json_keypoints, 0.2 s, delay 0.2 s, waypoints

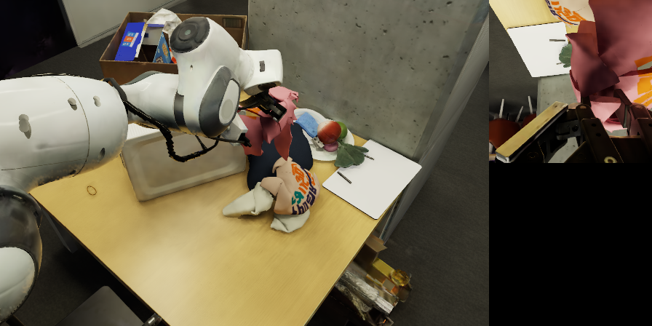R 778 161 400, 62 -2 -78, 10 99 6, 30. Camera 223 -261 950, 51 47 -72, 68 -73 0
{"arm": {"points": [703.1, 163.2, 494.1, 774.9, 136.4, 398.5, 780.1, 186.1, 401.5]}}

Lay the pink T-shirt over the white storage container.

{"arm": {"points": [648.8, 267.0, 554.7, 729.3, 249.2, 466.9, 729.7, 269.4, 465.5]}}
